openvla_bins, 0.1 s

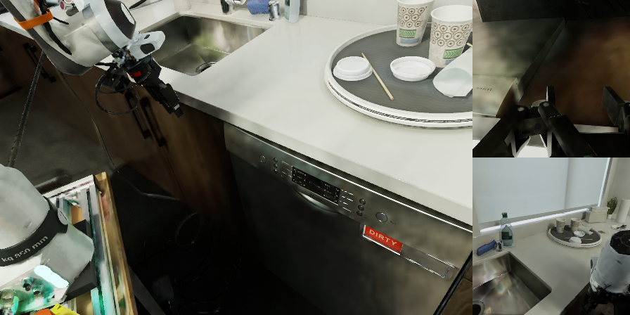R -170 -127 880, 45 68 58, -58 -28 77, 51. Camera 1207, -17 -72 -67

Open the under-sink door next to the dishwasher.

123 128 136 129 127 127 148
